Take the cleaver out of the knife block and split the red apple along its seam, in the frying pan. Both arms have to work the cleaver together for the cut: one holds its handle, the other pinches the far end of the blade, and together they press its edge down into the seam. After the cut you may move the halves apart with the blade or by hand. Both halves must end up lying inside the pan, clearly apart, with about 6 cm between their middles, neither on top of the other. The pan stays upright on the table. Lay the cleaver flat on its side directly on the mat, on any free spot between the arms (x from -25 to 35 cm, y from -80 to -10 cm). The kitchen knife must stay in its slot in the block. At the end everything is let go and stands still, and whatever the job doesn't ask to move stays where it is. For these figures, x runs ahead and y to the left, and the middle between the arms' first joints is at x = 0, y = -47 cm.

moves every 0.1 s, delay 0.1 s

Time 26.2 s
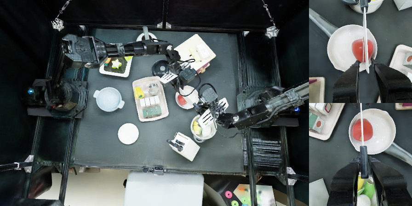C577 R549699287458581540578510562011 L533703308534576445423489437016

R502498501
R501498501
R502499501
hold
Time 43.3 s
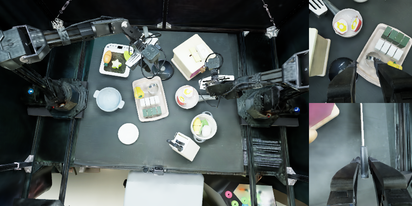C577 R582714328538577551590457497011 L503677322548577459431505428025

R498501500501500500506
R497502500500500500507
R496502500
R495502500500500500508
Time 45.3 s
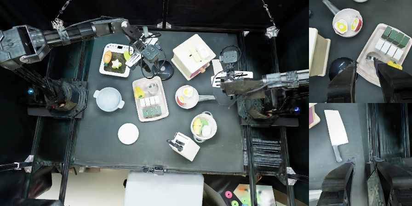C577 R589690322539576551590457494026 L503677322548577459431505428025

R498499498
hold
hold
hold
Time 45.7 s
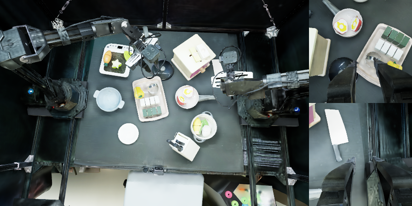C577 R589690322539576552590457495026 L503677322548577459431505428025

hold
hold
hold
hold
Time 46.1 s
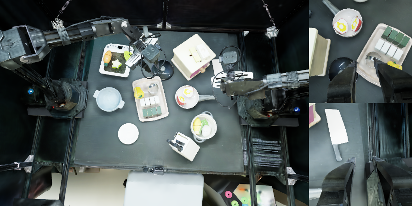C577 R589690322539576552590457496026 L503677322548577459431505428025

hold
hold
hold
hold
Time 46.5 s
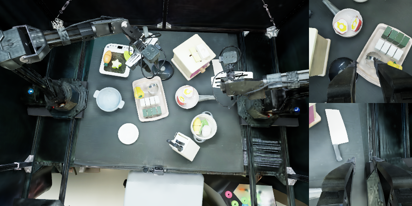C577 R589690322539576552590457496026 L503677322548577459431505428025

hold
hold
hold
hold
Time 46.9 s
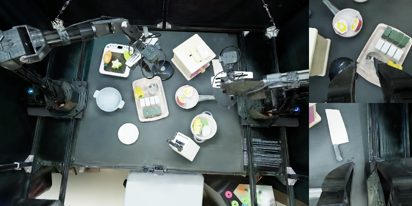C577 R589690322539576552590457496026 L503677322548577459431505428025

done
